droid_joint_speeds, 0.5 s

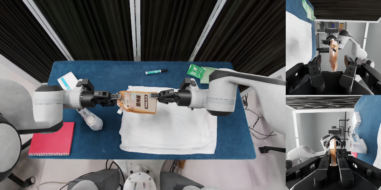R joints -59 30 52 -139 71 106 -108, 439 -46 232, -1 100 3, 0 3 -100, 10. L joints 9 16 7 -141 -78 82 24, 416 106 232, 4 -100 2, 0 2 100, 59. Camera 189 -5 858, 38 1 -93, 5 -100 1

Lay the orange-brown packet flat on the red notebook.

[0.00, 0.00, 0.00, 0.00, 0.00, 0.00, 0.00, 1.00, -0.01, 0.00, -0.01, 0.00, -0.02, 0.00, 0.00, 0.30]
